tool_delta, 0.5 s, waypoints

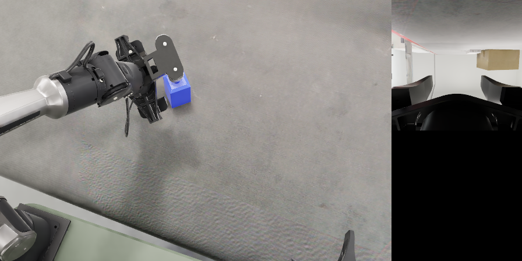R 287 642 76, 21 22 95, -98 0 21, 86. L -89 687 400, 21 85 49, -38 -39 84, 86. Camera 793, 0 92 39, 100 0 0

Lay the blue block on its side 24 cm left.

R500500500 L502495502500458496501
